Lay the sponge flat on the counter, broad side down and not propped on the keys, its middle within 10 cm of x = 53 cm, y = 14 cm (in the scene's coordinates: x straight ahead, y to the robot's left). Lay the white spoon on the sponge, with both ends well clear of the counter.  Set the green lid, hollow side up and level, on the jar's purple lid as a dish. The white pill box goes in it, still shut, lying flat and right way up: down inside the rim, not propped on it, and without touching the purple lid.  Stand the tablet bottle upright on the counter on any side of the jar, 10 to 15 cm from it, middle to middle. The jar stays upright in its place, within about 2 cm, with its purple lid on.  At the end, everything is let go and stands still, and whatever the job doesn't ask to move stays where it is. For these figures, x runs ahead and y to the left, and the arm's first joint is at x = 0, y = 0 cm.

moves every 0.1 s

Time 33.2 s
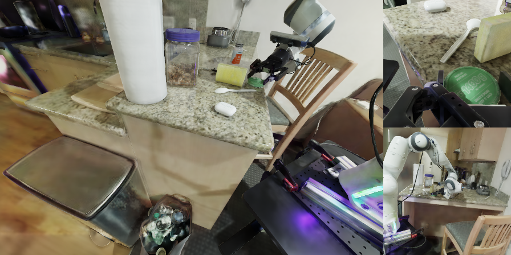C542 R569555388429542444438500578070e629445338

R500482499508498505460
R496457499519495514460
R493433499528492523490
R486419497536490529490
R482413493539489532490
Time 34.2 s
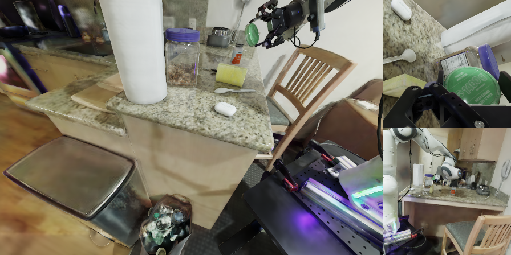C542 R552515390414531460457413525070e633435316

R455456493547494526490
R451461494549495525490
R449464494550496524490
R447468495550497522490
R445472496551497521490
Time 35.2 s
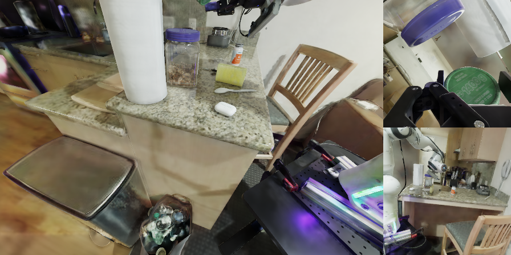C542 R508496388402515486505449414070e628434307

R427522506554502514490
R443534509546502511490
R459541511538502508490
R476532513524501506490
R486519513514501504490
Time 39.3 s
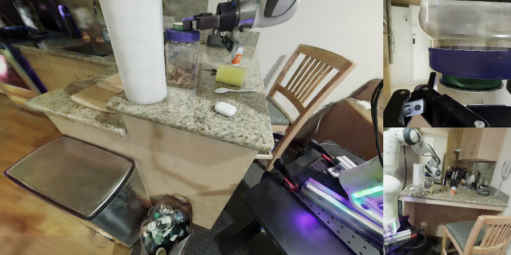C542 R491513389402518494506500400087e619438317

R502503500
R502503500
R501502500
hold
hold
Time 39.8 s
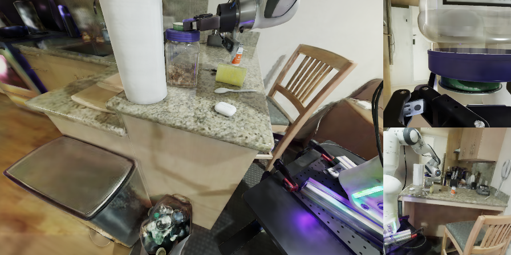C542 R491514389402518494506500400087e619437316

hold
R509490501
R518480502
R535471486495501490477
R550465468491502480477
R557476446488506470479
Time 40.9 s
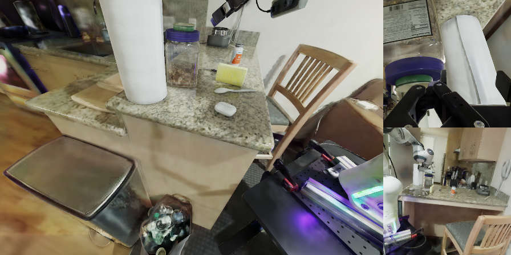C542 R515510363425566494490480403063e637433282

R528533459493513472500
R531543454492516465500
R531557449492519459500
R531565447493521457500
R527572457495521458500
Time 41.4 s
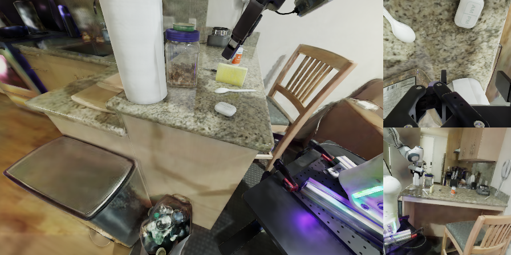C542 R525528345463593498462483409063e636435272

R523577467497521460500
R515568481497518469500
R505558489497514477500
R497536495495509486500
R491520498495505493500
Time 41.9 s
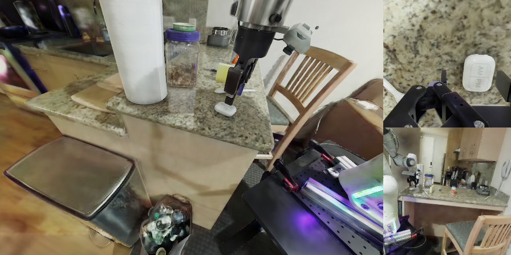C542 R533551338498600504443502418063e626435275

R488507499495503497500
R488501498496502499500
R489498497497501500500
R491498496
R492498496
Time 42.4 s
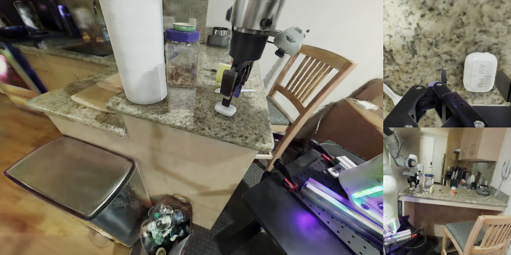C542 R532553339500600502441501419063e624435280

R493498496
R494498496
R496499497
R499499498
hold
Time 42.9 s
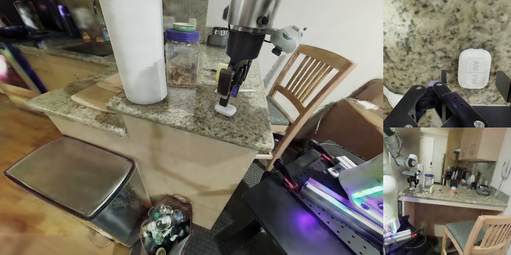C542 R530552338500600500441500419063e623435282

hold
hold
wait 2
R499505497
R497510494
R496516494
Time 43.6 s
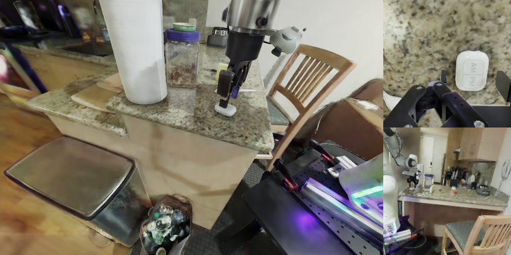C542 R530553336501600499441500419063e622434282

R497521497
R497519501
R498517503
R498512504
R499508503
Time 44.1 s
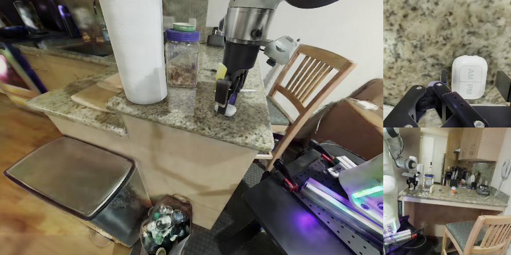C542 R530557335502600498441499419063e621434286

R499506503502500502460
R499505503502500501460
R499505503502500502460
R500505503502500501460
R501490502501500501460
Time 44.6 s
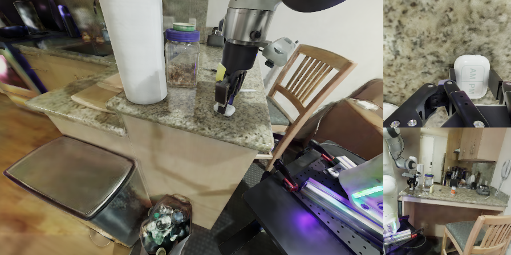C542 R529558336500600499441499419044e621434286

R502476501501500500460
R498450506501500500460
R495425511
R487408520
R481402526
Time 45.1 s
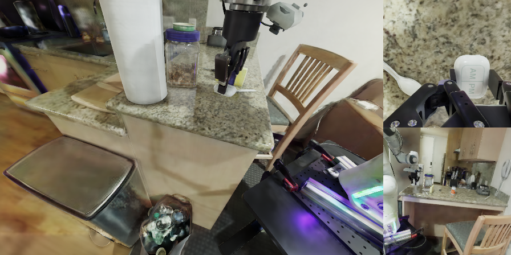C542 R526541341500600502439502421044e623434283

R475408534498497500490
R472416543497497499490
R467427553496497499490
R462436559494498499490
R455447564492499500490
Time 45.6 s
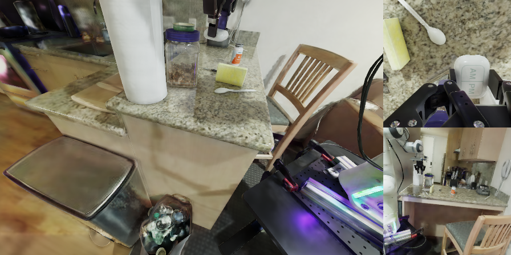C542 R516512360501600508441506419044e620435296

R451454567491500500490
R447468570491500501490
R445481571491501500490
R455505556491501499490
R465523539491501499490
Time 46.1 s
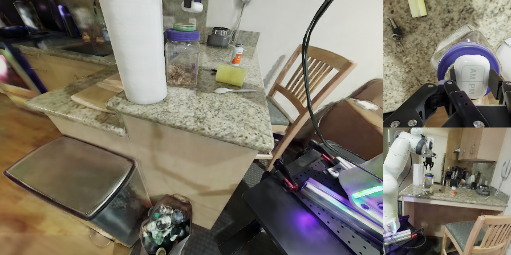C542 R500504386498600505441503419044e610446330

R479524519493501498490
R490515506495500497490
R497502499498500497490
R501494496499500497490
R504492496500500497490
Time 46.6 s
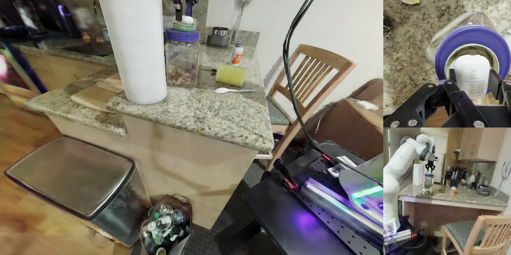C542 R495511390497600500440498420044e604453338

R505493496500499496490
R506495497499499496490
R506495497499499496490
R504496498
R502498499
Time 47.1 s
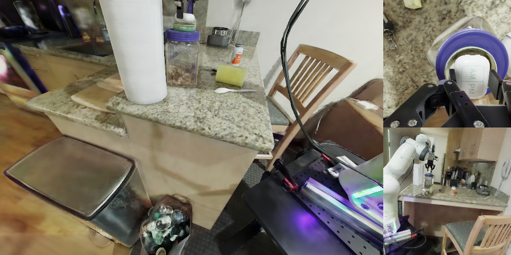C542 R496509389500600500440500420044e603454338

hold
hold
hold
hold
hold
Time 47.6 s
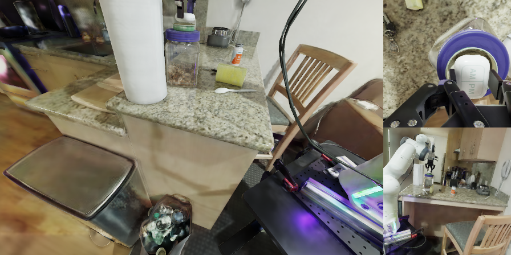C542 R496509389501600500441500420044e603454337

hold
hold
hold
hold
R498503498
R496506498
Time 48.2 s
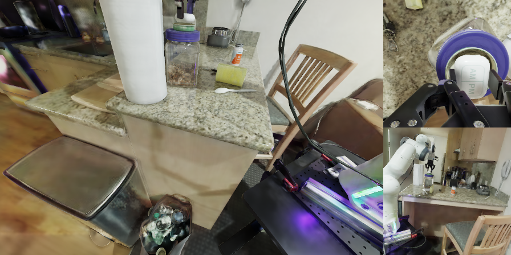C542 R496509389501600499441500419044e603454338

R496511498
R497514498
R497512499
R498509500
R498505500
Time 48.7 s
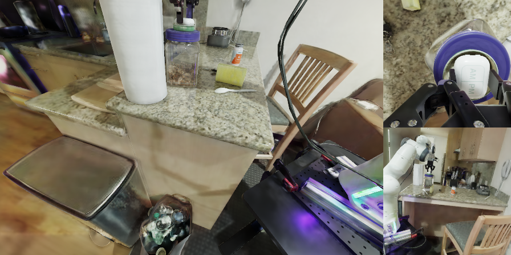C542 R496512388502600498441499419044e602455338

R498504501
R498503501
R498503501
R499503500
R501502500
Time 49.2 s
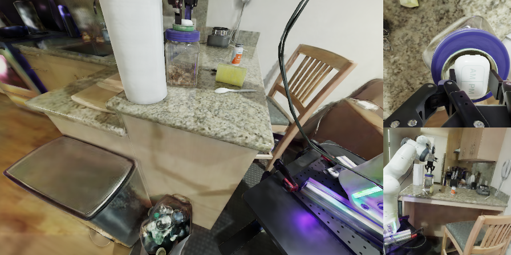C542 R494513388500600498442499419044e602455338

R503500501
R504499501
R504497500
R502498499
R501498499
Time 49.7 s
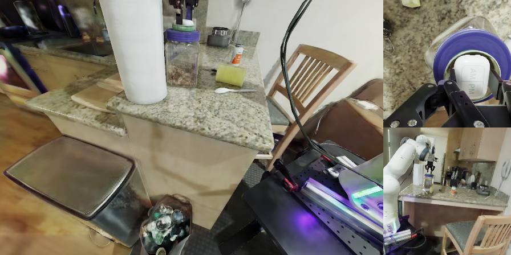C542 R495513389501600499442500419044e603454338

hold
hold
hold
hold
R499501500500500500514
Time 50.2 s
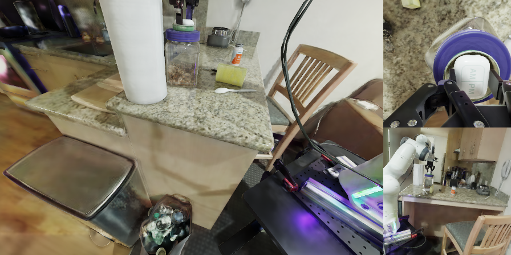C542 R495513389501600499441500419044e603454338

R499500500500500500508
R499500500500500500508
hold
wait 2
R501485500
R502470500
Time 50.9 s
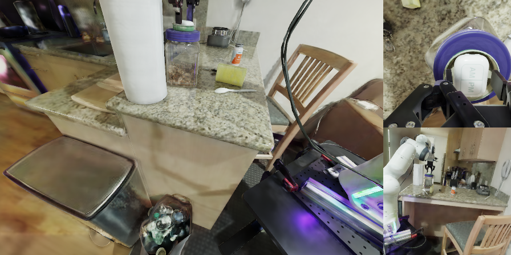C542 R495512389500600500441500419051e604453337

R530468501500497500500
R558471501499495499500
R584495502499492498500
R598517503500491498500
R598543501502490497500
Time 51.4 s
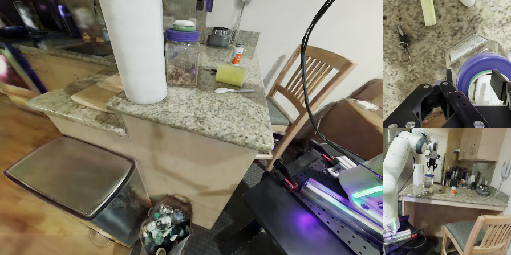C542 R511504391497600497444495417051e615444331

R595561498504490496500
R583575495504490496500
R574581493504490496500
R554573493504491497500
R536561494504492498500
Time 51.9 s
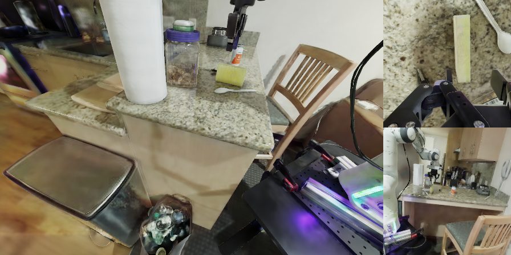C542 R540533392499600497450497413051e623435313

R518538494503493499500
R507520495502493500500
R501505497502494500500
R499498498502494500500
R498496498502494500500
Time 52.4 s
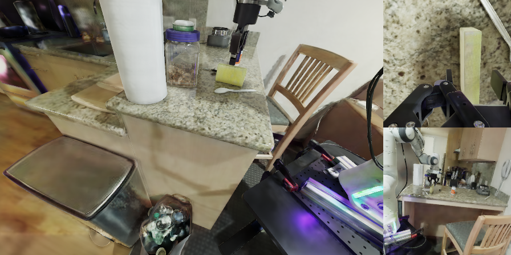C542 R544541392500600499451499413051e624435311

R498496498501494500500
R498497498501494500500
R497497498501495500500
R497498498501496500500
R497499498500497500500
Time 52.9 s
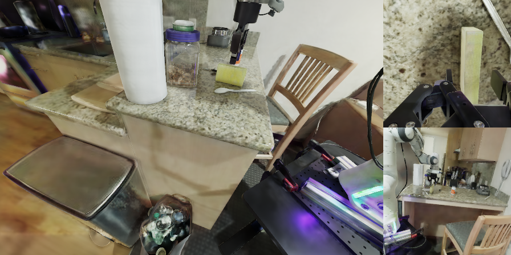C542 R544540392500600500455500411051e623435310

R498500498
R498500498
hold
hold
hold
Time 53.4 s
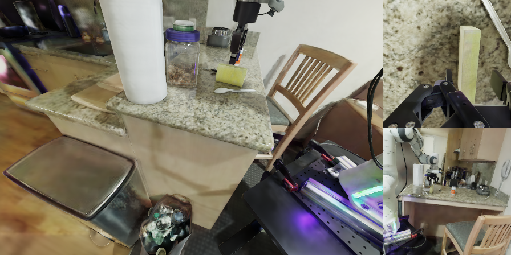C542 R543540391500600500456500410051e623435310

hold
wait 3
R500511499500499500500
R500522498500498500500
R500523499
R499520500
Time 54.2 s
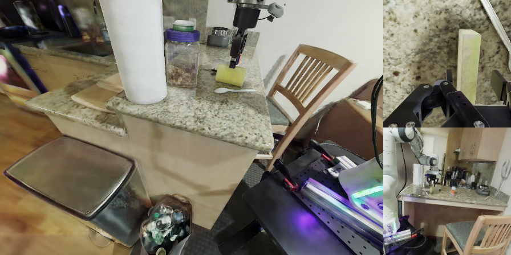C542 R544544390500600499456499410051e623435311

R498512503501498500460
R497506504501498499460
R497504504501498499460
R497504504501498499461
R497503504501499500472
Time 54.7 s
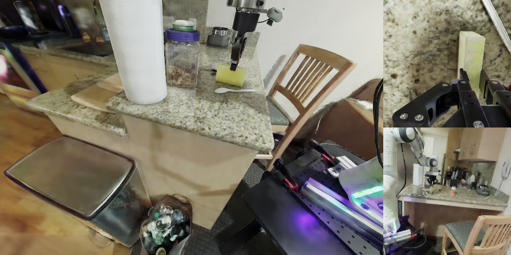C542 R544546390500600499457499410018e623435312

R496503504501499500482
R496489503499504504487
R497476501498508508487
R501457502494518517487
R509442503491526524490
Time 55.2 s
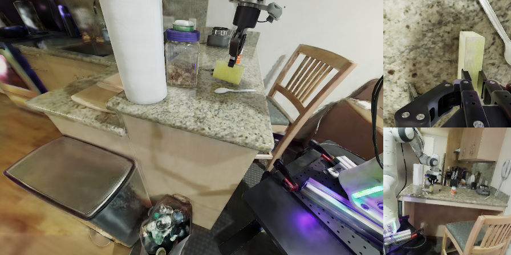C542 R541541391489599495449490415013e624435309

R525442505488531528490
R540450503485532528490
R545482500482532528490
R543510497479531529490
R532536494475529529490
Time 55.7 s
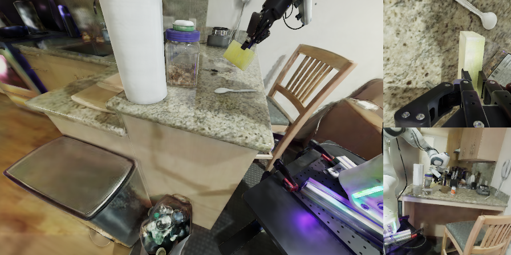C542 R553531395449585487430451448013e627433299

R523550493472527529490
R512548494474522525490
R504542497478517521490
R498527499485510515490
R495514500491506510490
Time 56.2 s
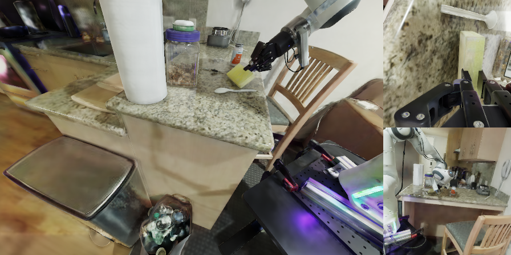C542 R558549393427565482437424483013e631434312

R495501501496503507490
R496498499499501504490
R496498499499501503540
R496498499499501503540
R496498499499501503540
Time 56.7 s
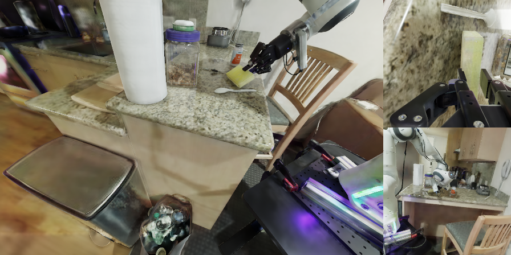C542 R558550393425563481439423485028e631435314

R496497499499501503540
R497496499500501502540
R498496499500500502540
R499496499500500501535
R500497499500500501525
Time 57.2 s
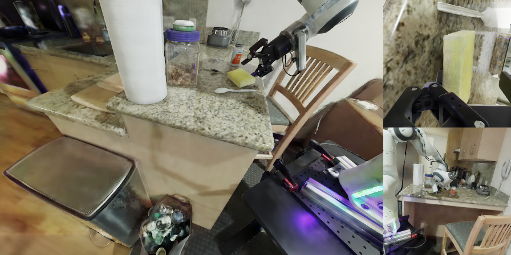C542 R557550393423562482440421486076e631435315

R501497499500500500516
R501498499500500500506
R501498499
R501498499
R501498499
R501498499
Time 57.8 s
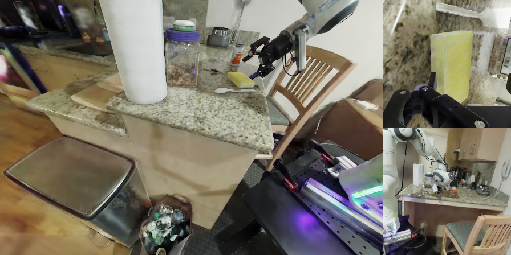C542 R557549393423561481440421486087e631435315

hold
hold
hold
R501501499
R501502499
hold
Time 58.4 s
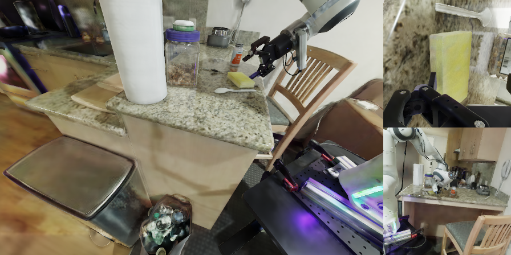C542 R557549393423561482440421486087e631435313

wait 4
R508490502502498499500
R516481504504497498500
R522462501515488493460
R525446497525480488460
R512440486531473484460
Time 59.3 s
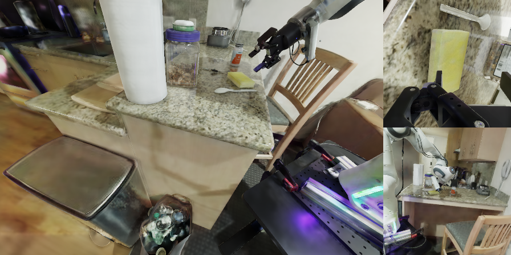C542 R563540393429568482439428468068e630433305

R499441476534469481464
R483456466533466480474
R472471460532464479485
R467492460529461478495
R467507465527460478500
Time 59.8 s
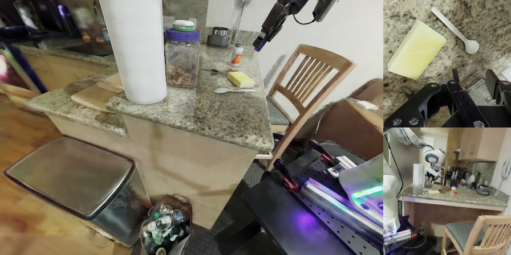C542 R556525381453587486448460425038e627434281

R469525475525459478500
R470537482523458479500
R475549491519457479500
R478558496515456479500
R482557502510462483500
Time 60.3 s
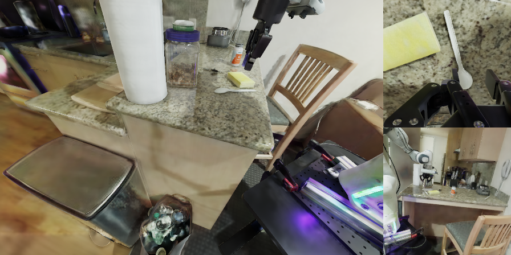C542 R548540368491600498493497400038e623435280

R483552506505468488500
R485536510502478494500
R486523512500485498500
R486510512500491501500
R485502511500494502500
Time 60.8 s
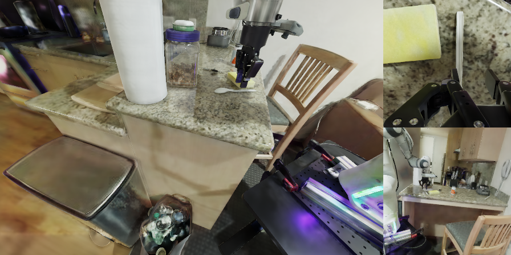C542 R547552368503600499513499401038e622434292

R485499510501495503500
R485498509501495503500
R486498508501496502500
R486498508501496502500
R488499507501497502500
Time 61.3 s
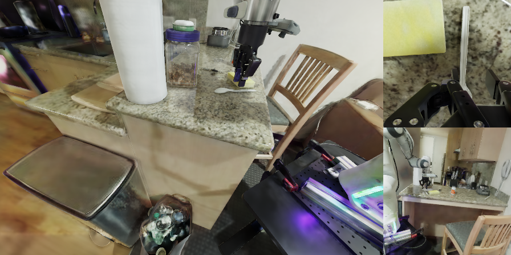C542 R545551370502600500516500401038e621434294

R492500505
R496501503
hold
hold
hold
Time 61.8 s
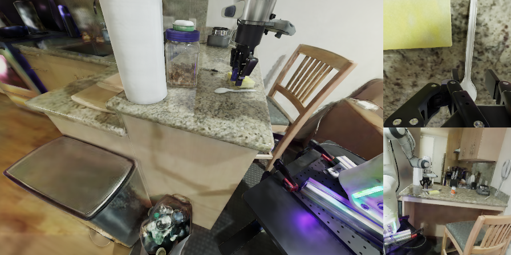C542 R543552371500600500518500402038e621434297

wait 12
R501501499
R501501498
R501501498
R501501499
hold
hold
hold
